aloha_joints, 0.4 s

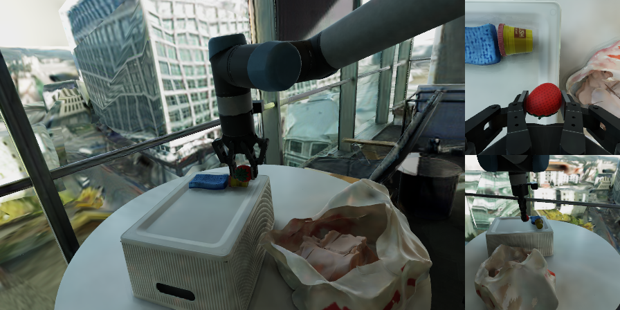R joints -179 -70 88 -112 -94 54, 632 126 241, 7 -7 -99, -80 -60 -1, 39. Camera 169 431 491, 80 -49 -34, -55 -83 -11
[-3.126, -1.219, 1.540, -1.956, -1.645, 0.939, 0.46]

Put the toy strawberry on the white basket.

[-3.132, -1.052, 1.403, -1.923, -1.569, 0.954, 0.00]
